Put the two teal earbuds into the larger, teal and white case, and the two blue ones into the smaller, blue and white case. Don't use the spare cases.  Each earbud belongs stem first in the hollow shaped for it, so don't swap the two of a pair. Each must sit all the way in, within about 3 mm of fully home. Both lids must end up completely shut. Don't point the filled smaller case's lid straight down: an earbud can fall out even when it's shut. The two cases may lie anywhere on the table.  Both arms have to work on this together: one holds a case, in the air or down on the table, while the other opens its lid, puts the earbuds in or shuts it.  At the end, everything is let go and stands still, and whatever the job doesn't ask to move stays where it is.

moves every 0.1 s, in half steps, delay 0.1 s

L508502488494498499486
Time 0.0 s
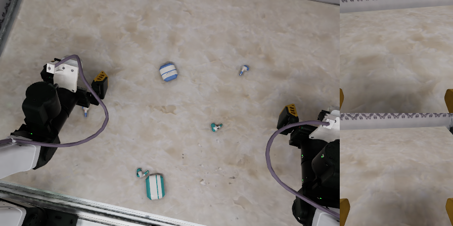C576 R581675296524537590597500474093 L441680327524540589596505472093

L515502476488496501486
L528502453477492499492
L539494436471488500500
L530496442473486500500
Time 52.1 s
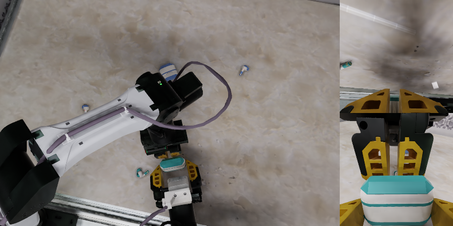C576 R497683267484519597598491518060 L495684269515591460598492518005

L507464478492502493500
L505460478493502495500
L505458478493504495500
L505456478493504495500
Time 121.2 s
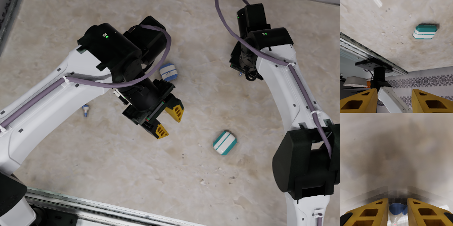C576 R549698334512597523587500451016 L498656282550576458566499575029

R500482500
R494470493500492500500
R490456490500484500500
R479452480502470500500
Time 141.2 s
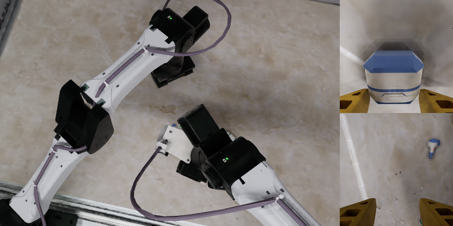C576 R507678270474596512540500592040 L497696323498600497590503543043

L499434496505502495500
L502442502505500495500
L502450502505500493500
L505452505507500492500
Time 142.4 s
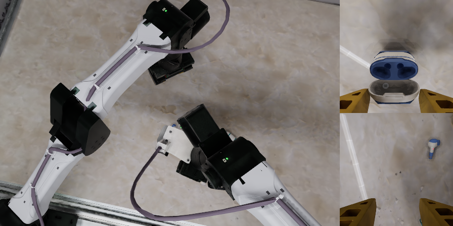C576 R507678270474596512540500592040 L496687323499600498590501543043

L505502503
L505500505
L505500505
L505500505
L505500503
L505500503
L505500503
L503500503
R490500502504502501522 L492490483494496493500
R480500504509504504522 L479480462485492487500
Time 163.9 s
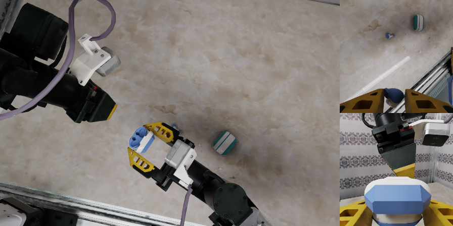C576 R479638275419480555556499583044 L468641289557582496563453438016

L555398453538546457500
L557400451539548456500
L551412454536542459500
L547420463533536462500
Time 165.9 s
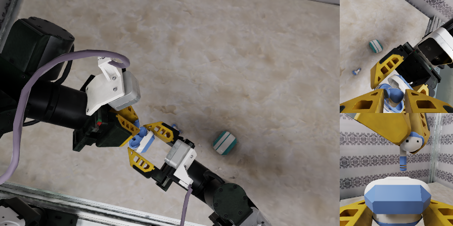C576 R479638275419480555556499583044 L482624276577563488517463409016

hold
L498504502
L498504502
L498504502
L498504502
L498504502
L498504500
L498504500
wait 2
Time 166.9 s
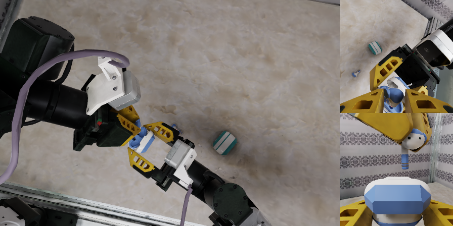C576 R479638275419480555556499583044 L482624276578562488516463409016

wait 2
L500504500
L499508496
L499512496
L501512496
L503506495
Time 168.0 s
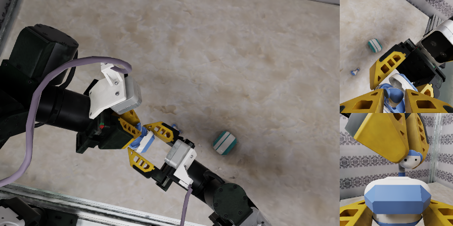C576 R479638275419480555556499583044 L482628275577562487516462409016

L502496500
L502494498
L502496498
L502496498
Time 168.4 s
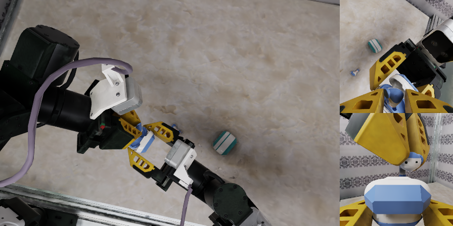C576 R479638275419480555556499583044 L483628275578562488515462409016

hold
hold
hold
hold
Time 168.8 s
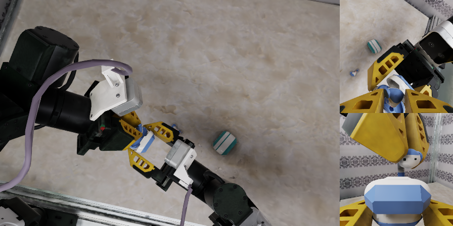C576 R479638275419480555556499583044 L483628275578562488516462409016

hold
hold
hold
L502502498500502498500
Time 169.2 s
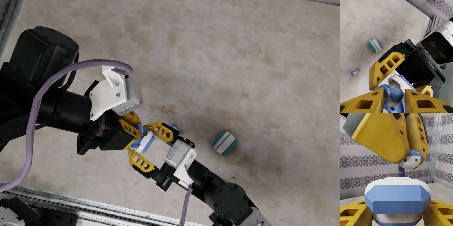C576 R479638275419480555556499583044 L483628275577562489517463409016

L501506496
L501512496
L501514496
L502512498
L502510498
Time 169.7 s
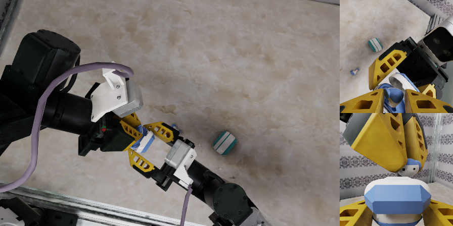C576 R479638275419480555556499583044 L483630275577562488516462409016

L502506498
hold
hold
hold
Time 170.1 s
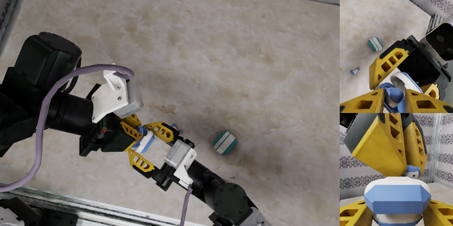C576 R479638275419480555556499583044 L483631275577562488516463409016

L502500498500502498514
L502500498500502498506
hold
hold
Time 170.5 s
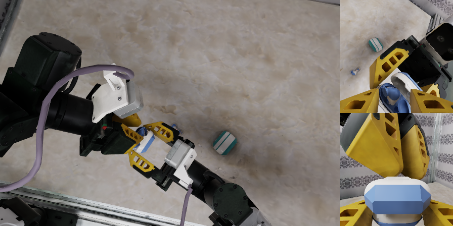C576 R479638275419480555556499583044 L483631275578562489516463409024

hold
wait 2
L500496498
L498496498
L494492499
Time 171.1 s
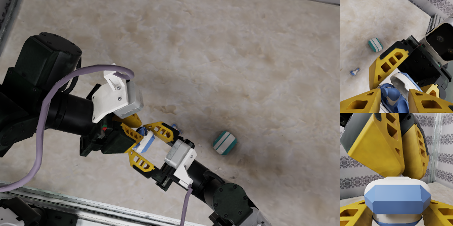C576 R479638275419480555556499583044 L483631275578562488516463409022

L490490502
R515508474501492496490 L488486503
R529516448504484491490 L484484502
R531518448504482491490 L484482503
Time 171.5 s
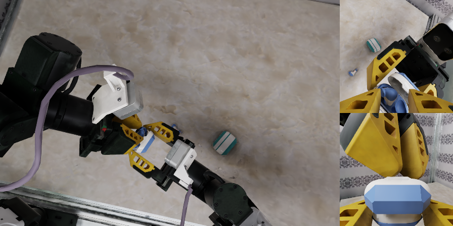C576 R480639274418481554555499583044 L483631274578561487515462409022

R536512433508478490490 L484480503
R536510422510472490490 L484478503
R531510429508476490490 L484482503500498502500
R517504449507482494490 L483480506
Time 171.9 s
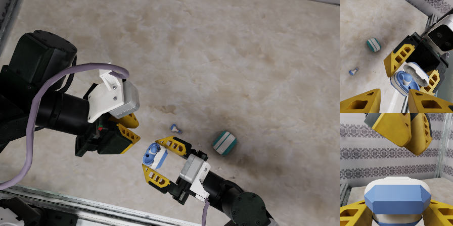C576 R486642267413484547548496588044 L482629274578561487515462409022

R503504469505488495490 L482480504
R502510479501492496490 L481480506
R504510483501494496490 L482482504
R505508485 L490506508505508503515
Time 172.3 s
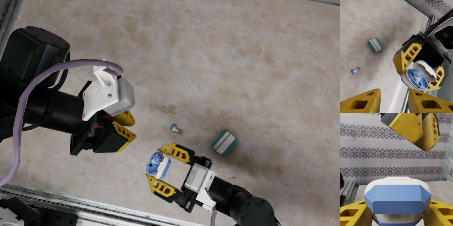C576 R487641264411484542544494590044 L480627275578561488516462409022

R505508487 L498526511507516503515
R506506489 L510552518511526502508
R505502493 L517580523511532504500
L520586524511530504500
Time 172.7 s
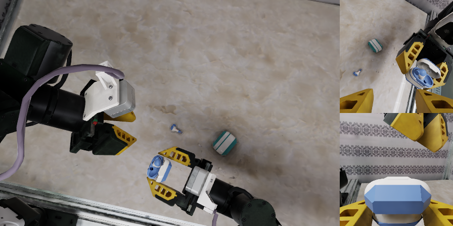C576 R487642262410485541542493591044 L481630275577562485508467406036

L524586525515532501500
L528582526520536498500
L528578525520534496500
L530586522518536498500
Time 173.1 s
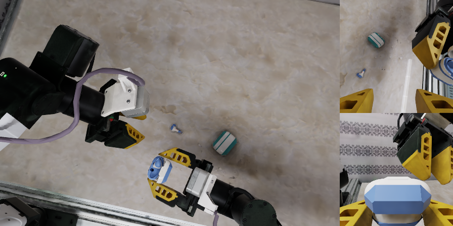C576 R487642262410485540542493591044 L484643279574564477495472404036

L531588520520538498500
L531584518518538496500
L528588516518538498500
L528590516518538498500
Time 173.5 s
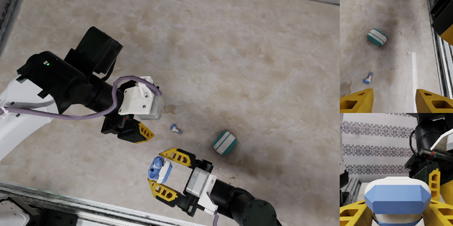C576 R488642262410485540542493591044 L488655282570566471479480404036

L528586514516536498500
L528588516516538498500
L529586520518538498500
L528578525520536498500
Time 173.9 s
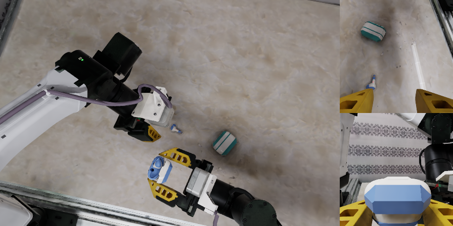C576 R488642262410485540542493591044 L492668284565567463462486408036

L526570523518532498500
L519562520516528500500
L514556517515526503500
L509552514513522503500
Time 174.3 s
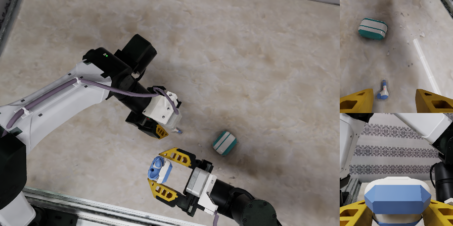C576 R488642262410485540542493591044 L497677287562567459449495414036

L505548511510518506500
L502544510508514507500
L502542510506512509500
L500540508506510509500
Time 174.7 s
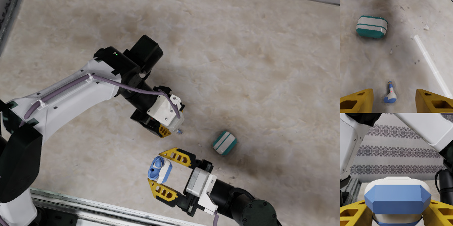C576 R488642262410485540542493591044 L499681288560568458442500418036

L500540508504510509500
L500542508504510509500
L500540508504510509500
L497534505502508510500
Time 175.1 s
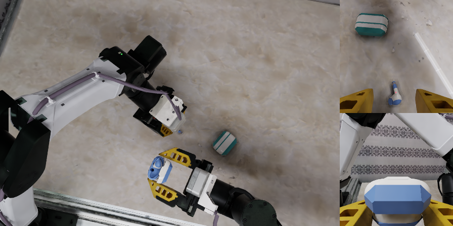C576 R488642262410485540542493591044 L500684289559569458439503420036

L495528503500506510500
L493526504500504510500
L492526502498502511500
L490528500499502513500
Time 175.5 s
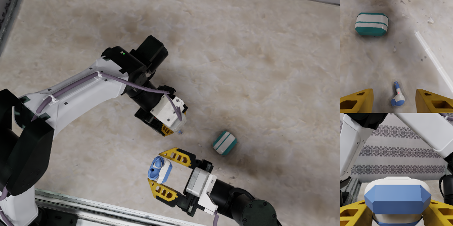C576 R488642262410485540542493591044 L500685289558569458438504422036

L491524498498502511500
L491514498498502509500
L493504495497502507500
L495500495
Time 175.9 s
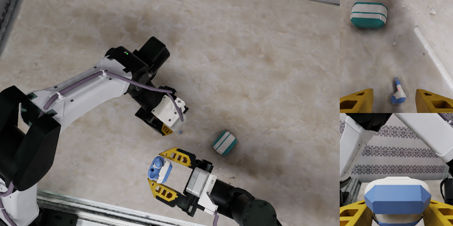C576 R488642262410485540542493591044 L500688290555572458437503422036

L494500493
L496502493
L497502497
hold
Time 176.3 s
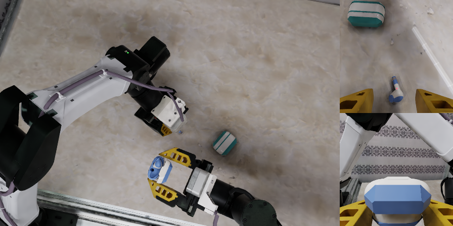C576 R488642262410485540542493591044 L499688290554572457437501423036

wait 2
L500514498
L498528498498502498500
L498526498
L498530500
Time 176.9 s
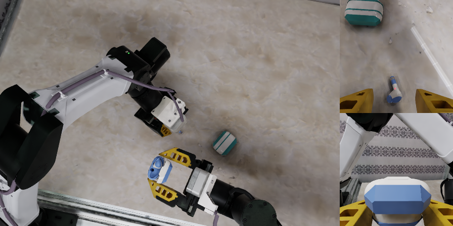C576 R488642262410485540542493591044 L499689289553572456436499423036

L500526502
L500526502
L501526504
L503526503
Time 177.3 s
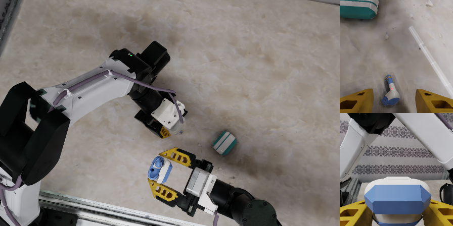C576 R488642262410485540542493591044 L498693288552572454436498423036

L503522505503500495500
L503522505503500495500
L503522505503500495500
L503518505503500495500
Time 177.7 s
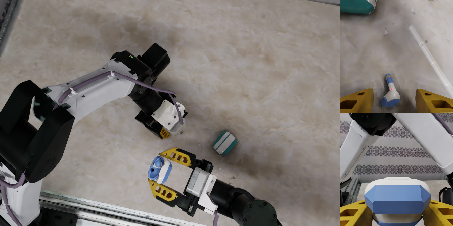C576 R488642262410485540542493591044 L499695289552572454436498424036

L501514504
L501510504
L501508504
L501508504
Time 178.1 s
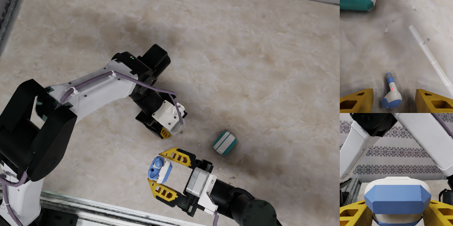C576 R488642262410485540542493591044 L499697289552572454435498424036

L500508502
L500506502
L503502503
L503498503
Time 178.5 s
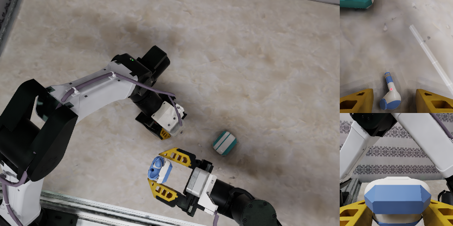C576 R488642262410485540542493591044 L499698289552572455435499424036

hold
hold
hold
L500498498500500500495
L500498498500500500495
